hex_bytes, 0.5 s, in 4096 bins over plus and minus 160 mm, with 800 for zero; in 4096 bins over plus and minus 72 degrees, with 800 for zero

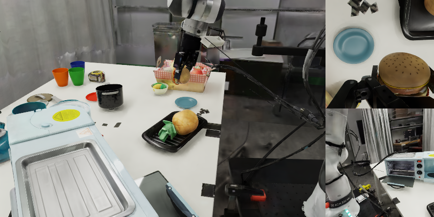R 75 366 1005, -22 97 -6, -54 -17 -82, 70. Camera 520, 0 45 89, 100 0 0

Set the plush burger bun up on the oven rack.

916A7780979186D8C9A6A
